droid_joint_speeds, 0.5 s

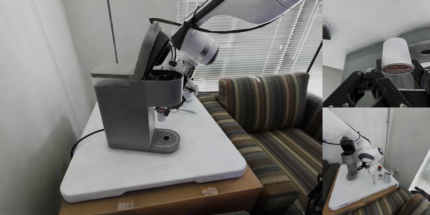R joints 2 65 -9 -65 57 110 -129, 733 104 90, -2 68 -74, -100 -6 -3, 50. Camera 323 472 432, 64 -57 -51, -67 -74 -1

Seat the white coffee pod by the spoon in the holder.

[-0.04, -0.60, -0.05, -0.67, 0.15, 0.16, 0.04, 0.89]
